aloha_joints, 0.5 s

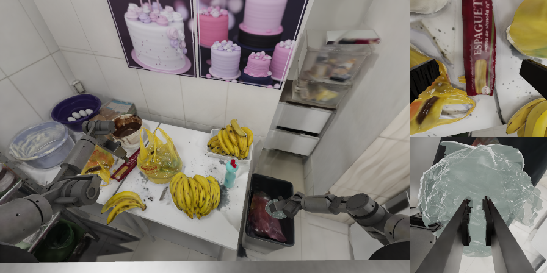R joints 126 -70 -35 22 95 -15 -150, 519 -445 -154, 21 4 -98, 21 -98 0, 11. L joints 40 82 -103 -37 7 77 27, 716 476 123, 18 -10 -98, -50 -87 -1, 96. Torso joints 371. Base. Camera 61 -1 1024, 67 0 -75, -1 -100 0
[0.704, 1.439, -1.794, -0.653, 0.124, 1.343, 0.472, 1.00, 2.191, -1.221, -0.604, 0.387, 1.659, -0.257, -2.623, 0.12, 0.371, 0.000, 0.000, 0.000]

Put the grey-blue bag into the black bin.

[0.703, 1.447, -1.788, -0.748, 0.124, 1.437, 0.474, 1.00, 2.192, -1.221, -0.605, 0.387, 1.665, -0.257, -2.626, 0.00, 0.341, 0.000, 0.000, 0.001]
